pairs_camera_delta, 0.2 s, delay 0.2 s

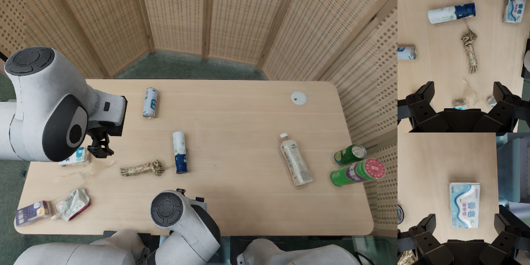R -66 276 755, 0 36 93, -13 92 -36, 85. L -248 14 628, 1 38 93, -3 93 -38, 85. Camera 906, 0 -37 -93

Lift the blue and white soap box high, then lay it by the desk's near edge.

done
